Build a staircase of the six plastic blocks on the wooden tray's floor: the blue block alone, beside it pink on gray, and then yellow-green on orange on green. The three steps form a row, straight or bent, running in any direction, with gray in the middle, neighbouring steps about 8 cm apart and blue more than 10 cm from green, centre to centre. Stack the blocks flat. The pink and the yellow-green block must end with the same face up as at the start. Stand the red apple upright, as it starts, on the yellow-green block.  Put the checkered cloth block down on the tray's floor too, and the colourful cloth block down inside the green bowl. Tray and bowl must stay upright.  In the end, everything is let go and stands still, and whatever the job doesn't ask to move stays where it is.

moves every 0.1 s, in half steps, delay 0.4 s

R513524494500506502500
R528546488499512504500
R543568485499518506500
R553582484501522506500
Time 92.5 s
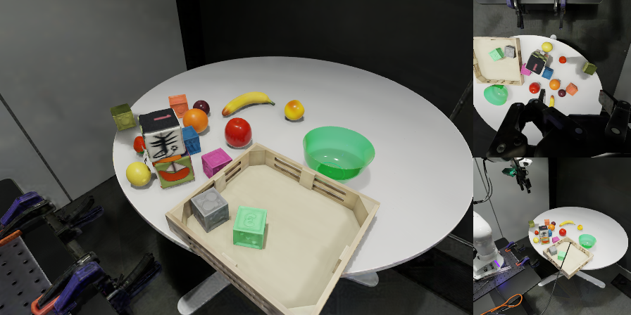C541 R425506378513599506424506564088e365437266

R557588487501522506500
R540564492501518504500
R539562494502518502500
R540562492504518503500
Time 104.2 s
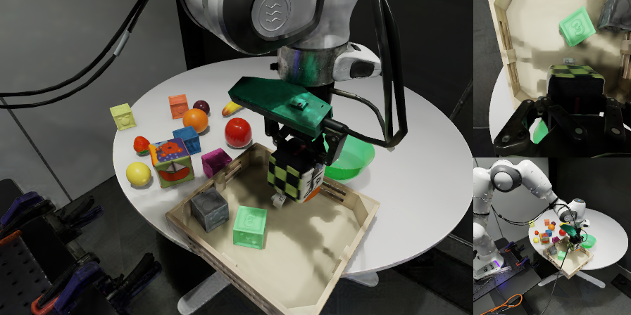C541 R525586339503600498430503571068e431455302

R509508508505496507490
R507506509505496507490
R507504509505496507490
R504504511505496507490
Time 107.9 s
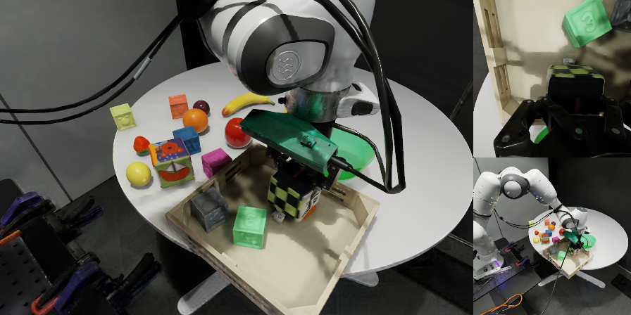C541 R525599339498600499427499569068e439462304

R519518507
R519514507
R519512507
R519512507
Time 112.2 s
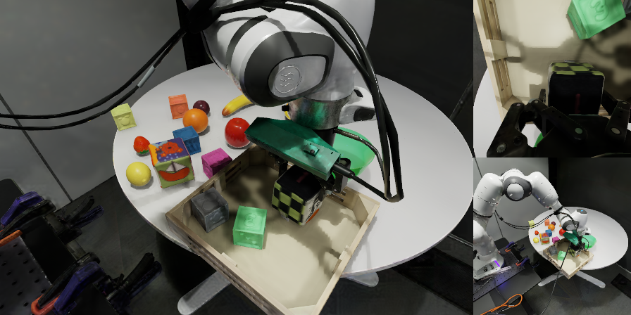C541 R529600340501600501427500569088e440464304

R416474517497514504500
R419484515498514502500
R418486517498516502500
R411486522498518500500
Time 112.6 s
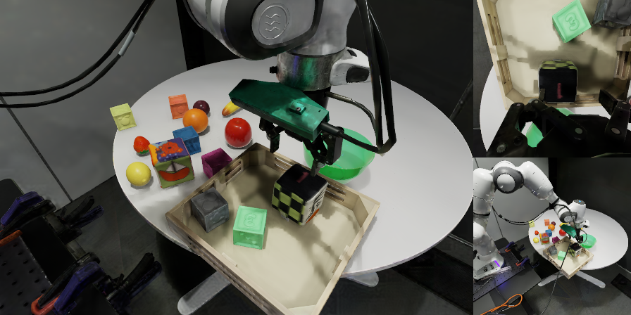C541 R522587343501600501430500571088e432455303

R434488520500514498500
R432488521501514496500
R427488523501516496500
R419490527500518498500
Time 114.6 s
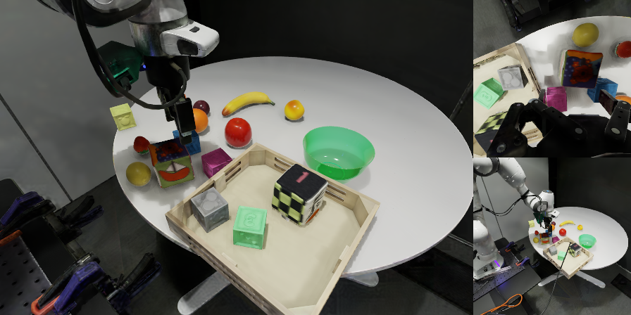C541 R466583362498600500454499589088e404440301

R486510510499506496500
R488510510499506496500
R490512511501504494500
R492514511501504494500
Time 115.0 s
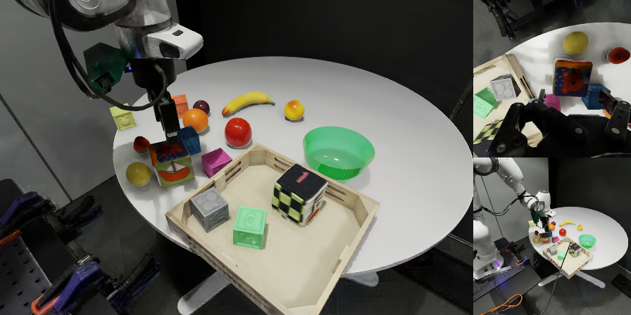C541 R460585364498600500457499590088e402440301

R494514511
R498510510
R503508509
R505506509
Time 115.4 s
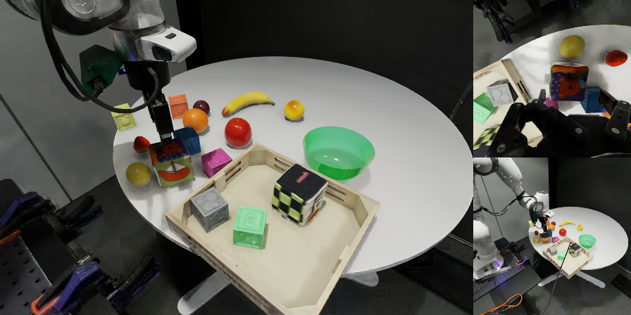C541 R457586365498600500459499591088e402440302

R507506507
R507506507
R507506507
R505506507
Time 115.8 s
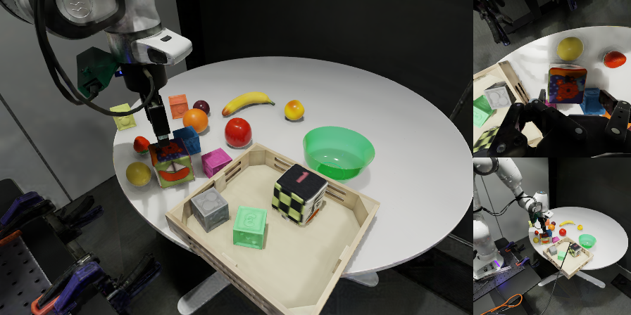C541 R456587365498600501460499591088e402440302

R503506507
R503506505
R504504503
R504502503
R506498503
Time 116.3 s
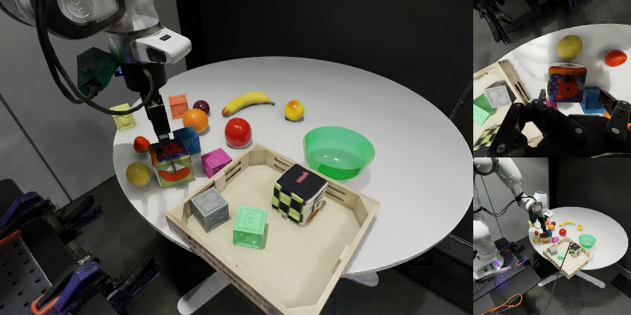C541 R456587366500600501460499592088e402440302

R506498503
R504498501
hold
hold
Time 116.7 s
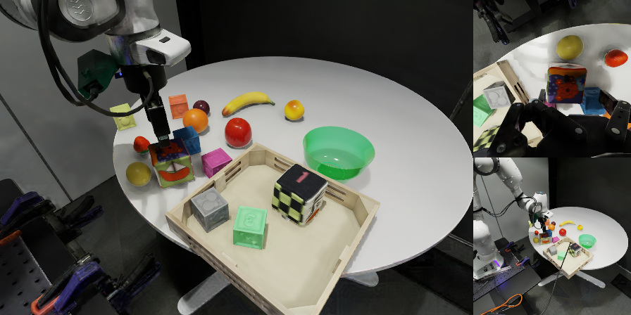C541 R456588366500600500460500592088e402440303

hold
R501520494498504502500
R504538490498510502500
R503554492498508502500
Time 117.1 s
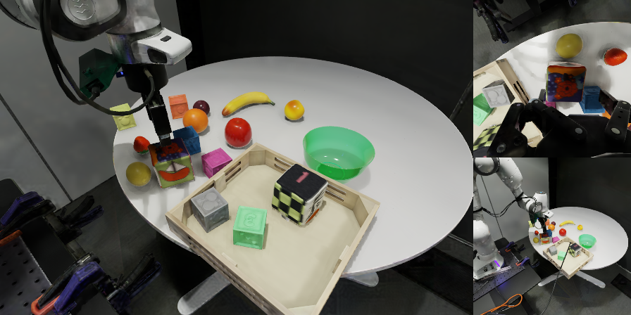C541 R457587367500600501460499592088e403440303

R505558497
R504554503
R503546505
R503536505
R503528505
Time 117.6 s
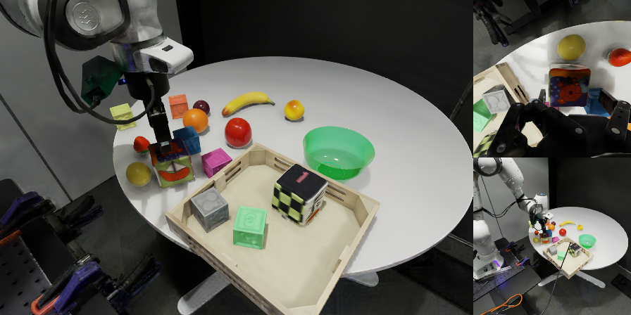C541 R457592365499600499463500593088e405442305

R503522505
R501520504
R501520504
R501518504
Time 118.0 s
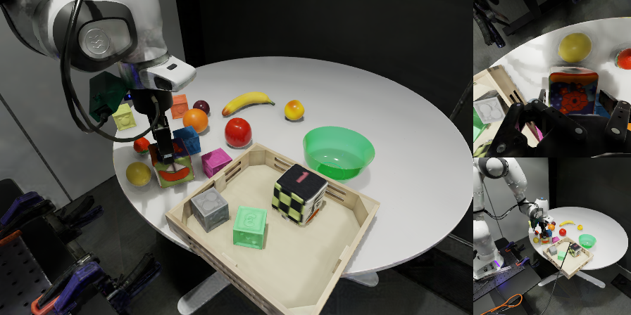C541 R457599365499600499463500593088e409445309

R501512504
R504508503
R504502503
hold
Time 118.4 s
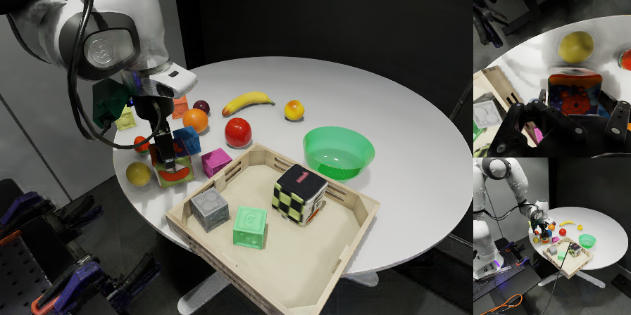C541 R457602365499600499463500593088e411446311

hold
hold
hold
hold
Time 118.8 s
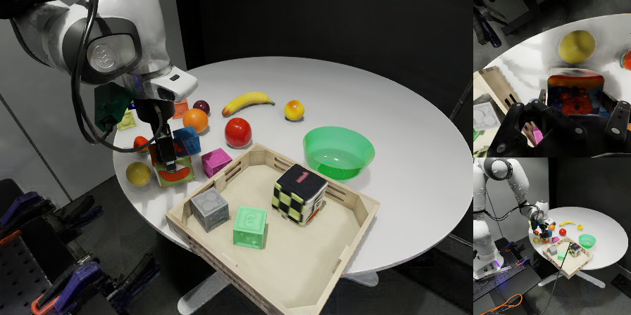C541 R457603365499600499464500593088e412447312

hold
hold
hold
R498502498500500500460
R496502497500500500460
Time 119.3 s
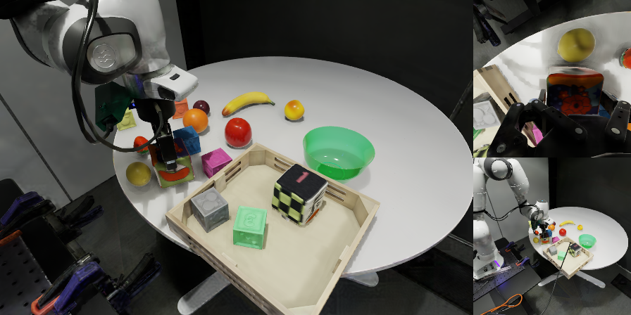C541 R457603366500600500464500593088e412447312

R496500497500500500460
R496500497500500500460
R496500497500500500460
R498500498500500500460
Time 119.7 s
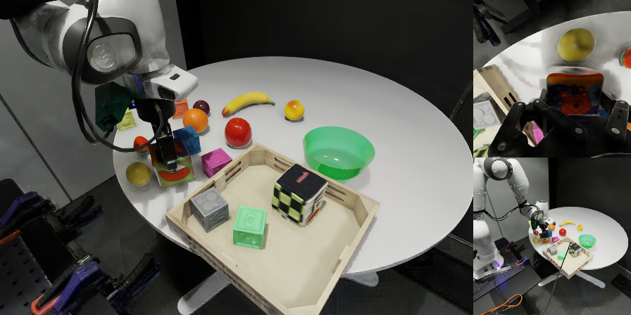C541 R457603366500600500464500593080e412447312

R498500498500500500460
hold
hold
hold
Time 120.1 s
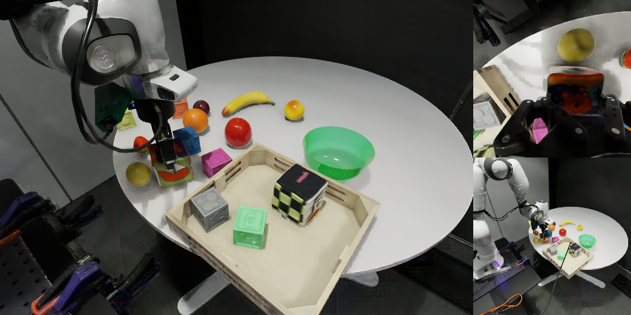C541 R457603366500600500464500593069e412447312

hold
R500468500
R500440500
R500394500
R495356495
R521346493
R544348493
R568386493
R584426493501502506490
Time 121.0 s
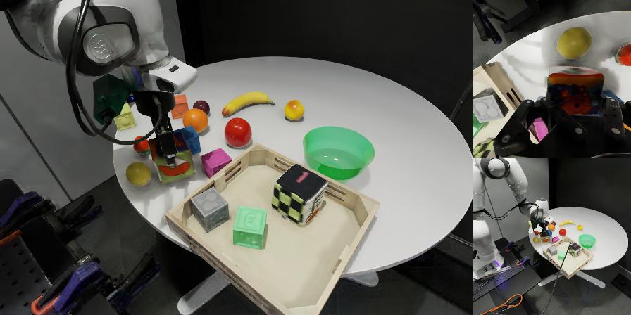C541 R458597366501600500464500593069e409445309

R592458497501500508490
R569480501501500508490
R572488507500498510490
R575492512500498510490
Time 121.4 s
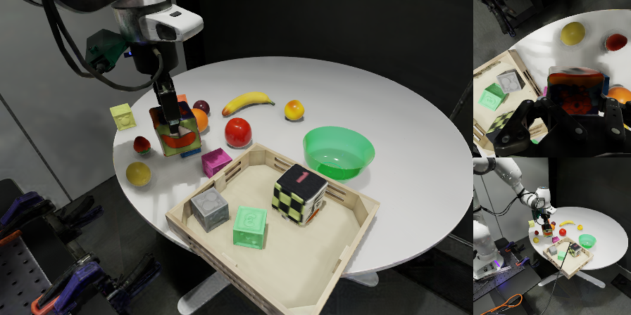C541 R466577365504600500465501594069e400439300

R587490514500498510490
R575492514500498510490
R579496515500498510490
R583496515500498510490
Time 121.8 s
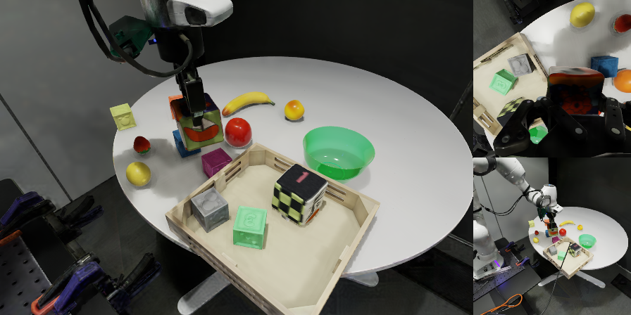C541 R478573364504600500466501594069e403439299

R591496515500498510490
R574496516500498510490
R578498517502498511490
R582500517502498511490
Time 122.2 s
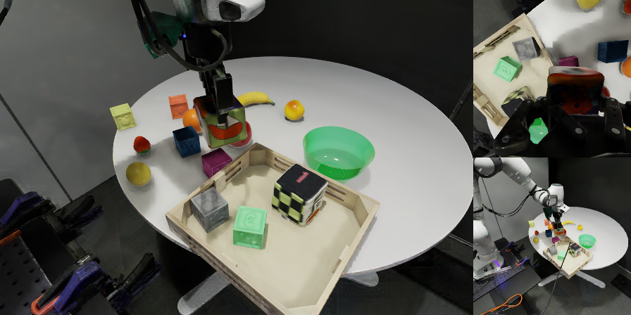C541 R489572363504600499467502594069e409442302

R592498517503498509490
R576498516503498509490
R578502517502498511490
R582502517504498511490
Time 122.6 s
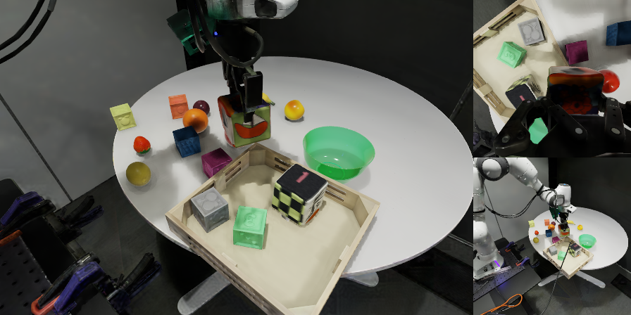C541 R501571363504600499467503594069e415445305

R592502519504496511490
R578502519504496511490
R580504519505496509490
R584506520505498509490
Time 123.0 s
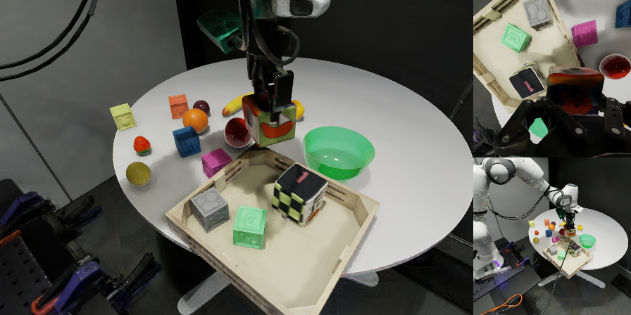C541 R513571363504600498468503595069e422450308

R592506521505498509490
R576506520504498511490
R578510521506496511490
R574512520506496511490
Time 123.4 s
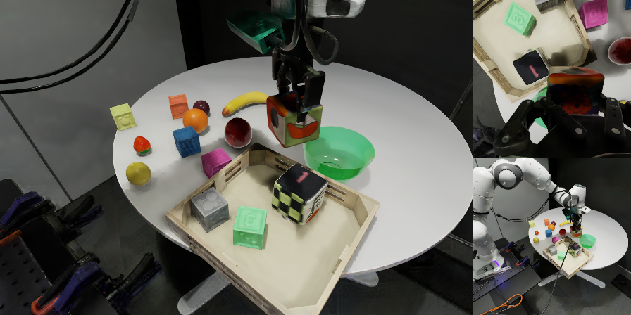C541 R526572363504600498468504595069e429456310

R572512520507496509490
R564510520507496509490
R551508520507496509490
R539508520507496509490
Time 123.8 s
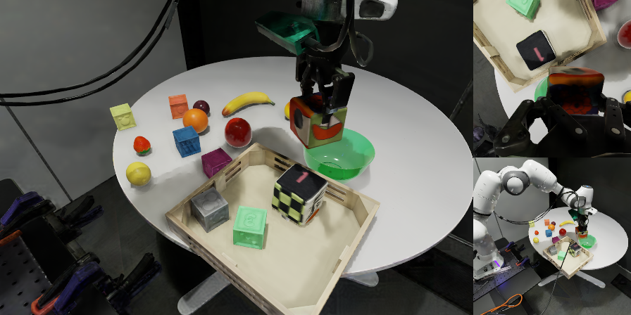C541 R537573363504600497469504595069e436464312

R531508521507496509490
R523508518509496509490
R519508517509496509490
R518508515509496509490
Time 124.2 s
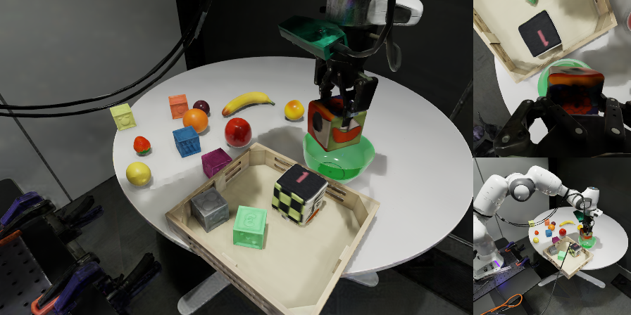C541 R546575363504600497469504595069e441471314

R516506515507496509490
R516506515507496509490
R510502516509496509490
R506500515509496509490
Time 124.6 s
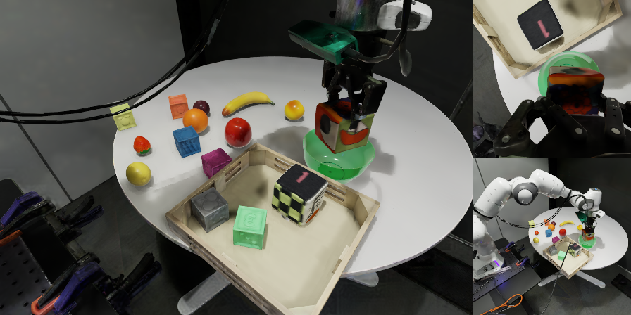C541 R550577363504600497470504595069e444476314

R500496512509496509490
R496494512509496509490
R494494513507496509490
R494494513507496509490
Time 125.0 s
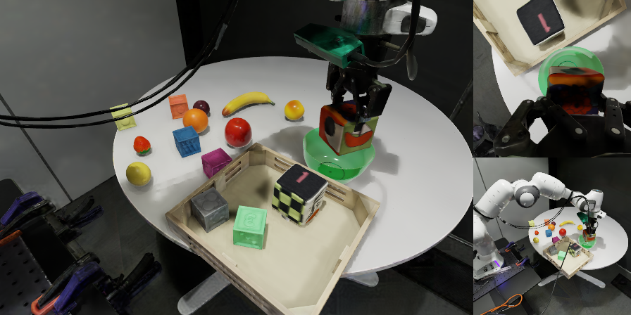C541 R553579363503600496470504595069e446479315

R496494512507496507490
R499498508505498505490
hold
hold
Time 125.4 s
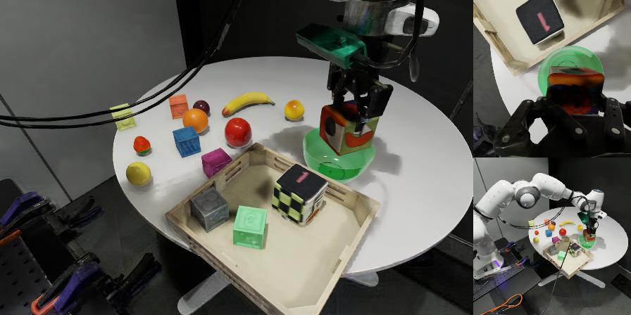C541 R553578364502600497469503595069e447481315

hold
hold
hold
hold
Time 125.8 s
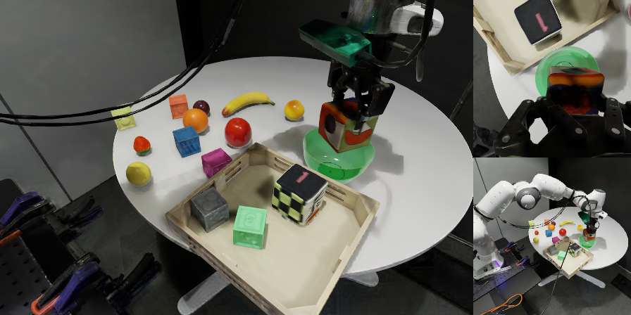C541 R553578365499600500468500595069e447482315

hold
hold
hold
hold
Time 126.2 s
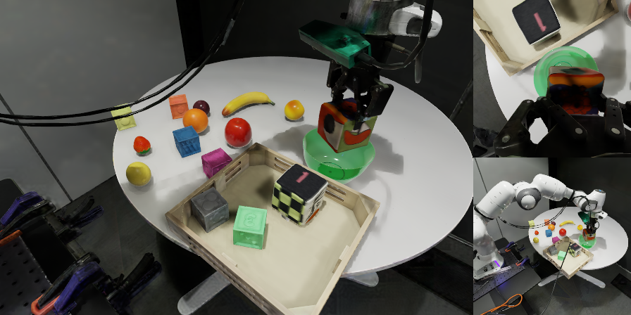C541 R552578365499600500468499595069e448482315

hold
R498518500
R498536500
R498560500
R500576500
R504566501
R506560501
R508552503
R508544503501500494490
R508540503501500494490
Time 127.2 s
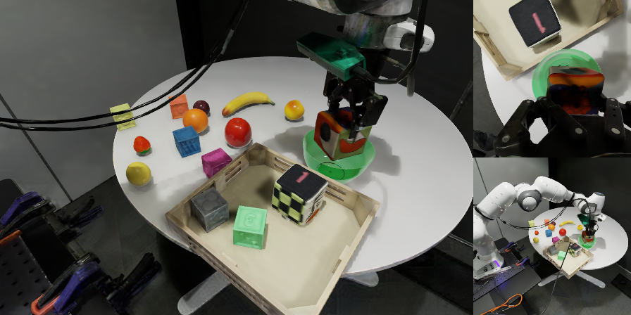C541 R551585365497600499468500595069e449485315

R508536503501500494490
R508532503
R508528503
R508528503
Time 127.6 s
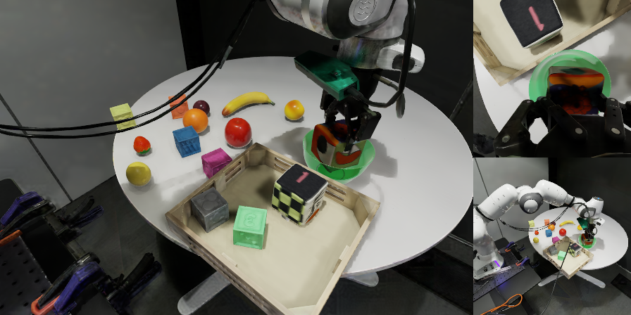C541 R551592365497600499468500595069e450488316

R510528502
R510526502
R510520502
R510514504
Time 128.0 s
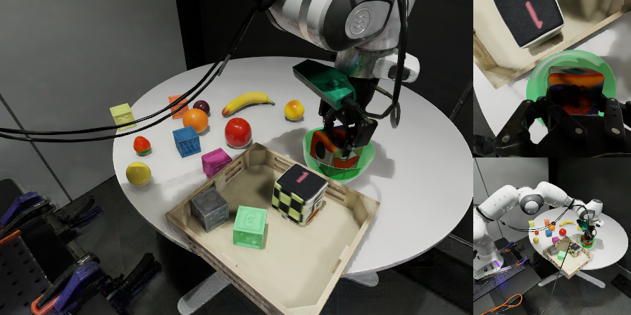C541 R551596365497600499468500595069e450490316

R510510504
R510510504
R508508503
R504508501
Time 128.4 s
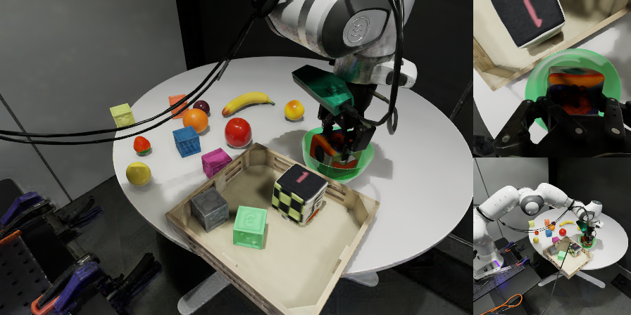C541 R551598365497600499468500595069e451491316

R502506500
R500504498
hold
hold
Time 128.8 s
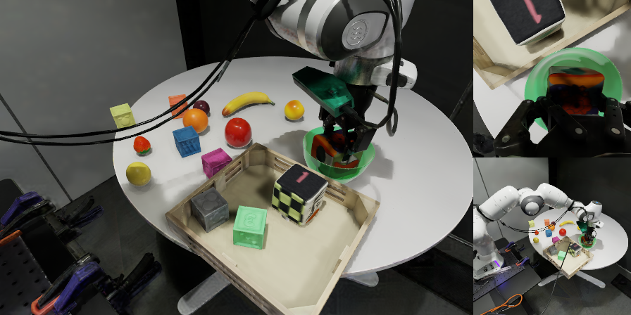C541 R552599365499600500468500595069e451491316

hold
hold
hold
hold
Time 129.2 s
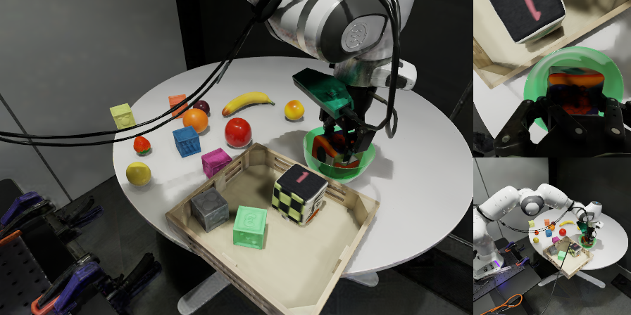C541 R552599365500600500468500595069e451492316

hold
R498500498500500500519
R498500498500500500519
R498500498500500500519
R498498500500500500513
R500494500
R502492500
R500492500
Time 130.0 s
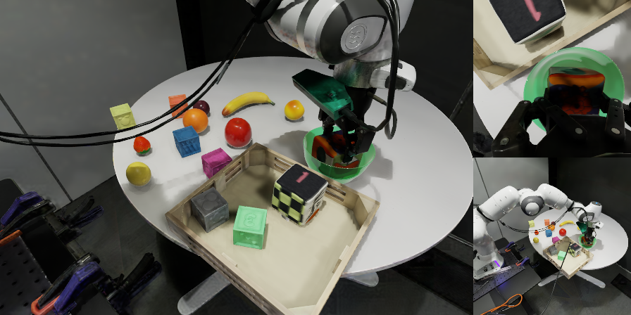C541 R552600365500600500468500595079e451492316

R500494500
R500494500
R500496500
hold
